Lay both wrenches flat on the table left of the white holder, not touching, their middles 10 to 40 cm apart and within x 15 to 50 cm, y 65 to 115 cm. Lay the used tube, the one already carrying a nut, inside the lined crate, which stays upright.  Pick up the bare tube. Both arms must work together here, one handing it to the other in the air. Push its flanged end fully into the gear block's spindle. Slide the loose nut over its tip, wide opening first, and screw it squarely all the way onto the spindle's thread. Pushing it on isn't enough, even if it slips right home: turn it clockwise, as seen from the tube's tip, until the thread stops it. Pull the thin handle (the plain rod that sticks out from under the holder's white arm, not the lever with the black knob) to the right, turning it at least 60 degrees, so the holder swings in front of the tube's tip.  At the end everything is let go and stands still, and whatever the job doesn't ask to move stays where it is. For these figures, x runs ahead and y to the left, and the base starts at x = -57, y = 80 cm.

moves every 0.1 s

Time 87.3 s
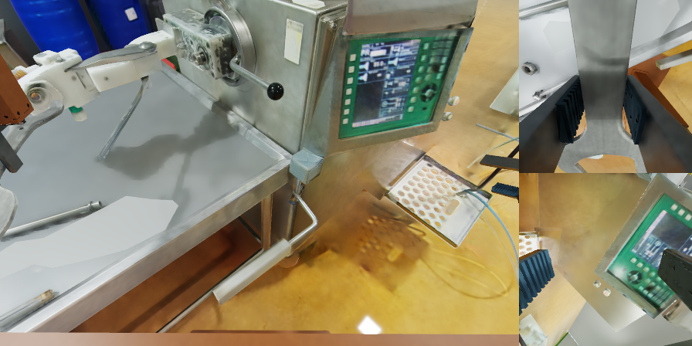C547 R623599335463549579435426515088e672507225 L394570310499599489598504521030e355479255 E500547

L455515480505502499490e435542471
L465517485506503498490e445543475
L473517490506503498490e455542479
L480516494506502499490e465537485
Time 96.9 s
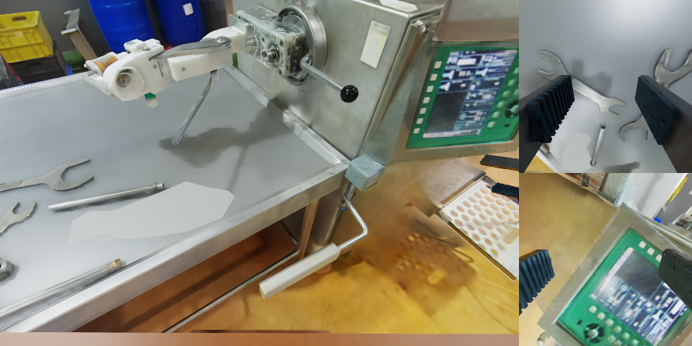C546 R625600345463549579435426515088e675508235 L303608328510599506458499591054e338498269 E500547

B498519520
B498519520
B498519520
B498519519
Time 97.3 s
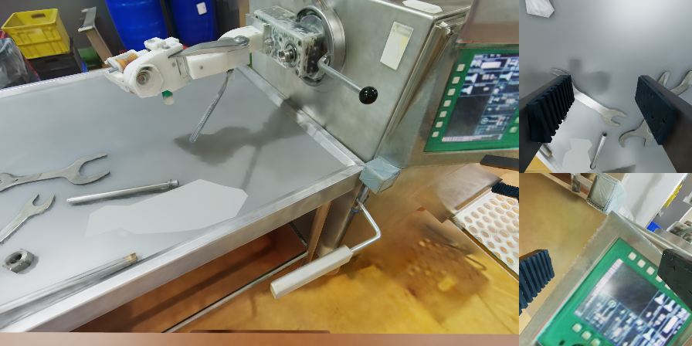C547 R626597342464549579435426515088e674504232 L303605327510599506458499591054e338495267 E500547

B499519519
B499519519
B499519520
B498518520
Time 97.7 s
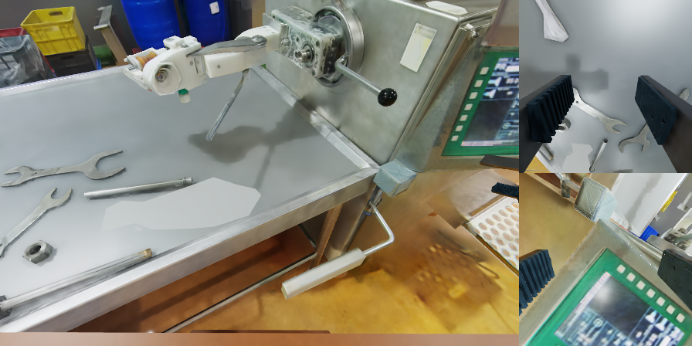C547 R623598343463549579435426515088e673505234 L300606325510599506457499590054e336496266 E500547

B498518520
B498518520
B499519520
B499519520
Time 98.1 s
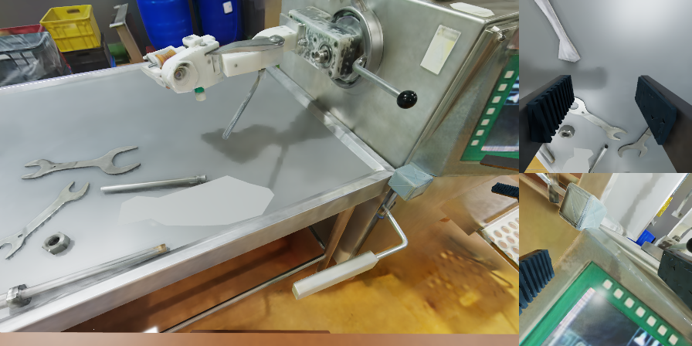C546 R625598342463549579435426515088e674506232 L302606325510599506458499591054e338496265 E500547

B499519520
B498519520
B498519520
B498519520
